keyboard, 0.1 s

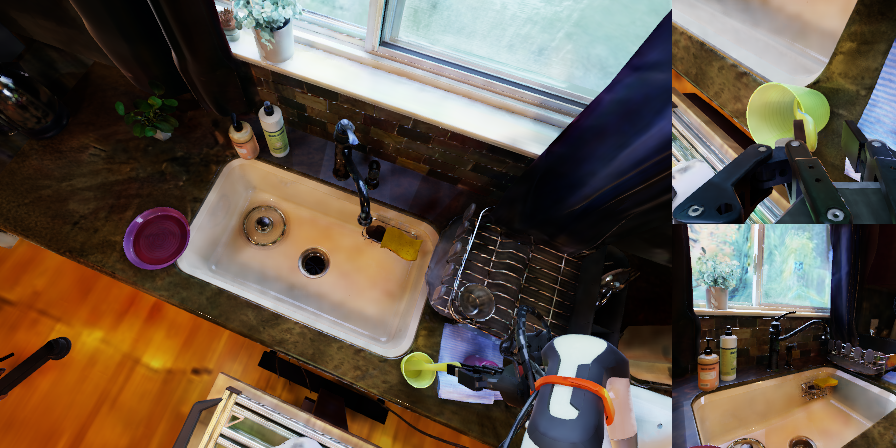R 278 786 -65, -57 81 16, 82 57 5, 34. Camera 912, 1 94 33, 100 -1 0

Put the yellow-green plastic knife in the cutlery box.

> x1
